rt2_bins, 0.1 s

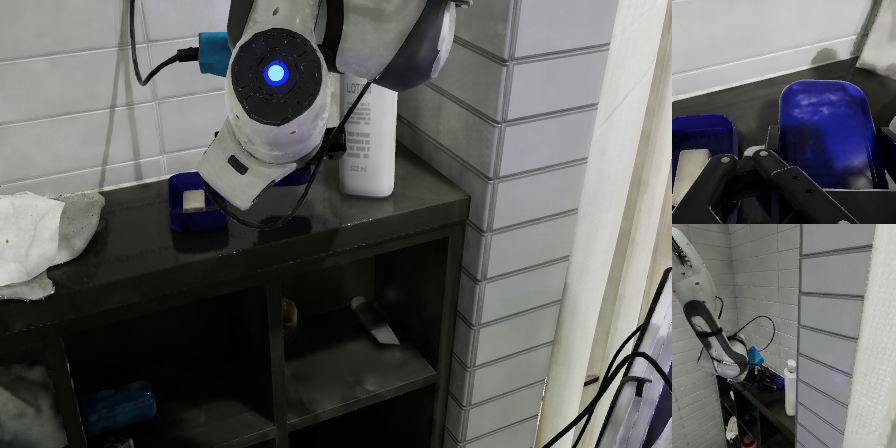R 532 -251 356, 46 -67 -58, -82 -57 0, 71. Camera 73 412 738, 43 -75 -51, -87 -50 0

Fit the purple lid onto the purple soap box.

0 128 128 128 128 128 128 169
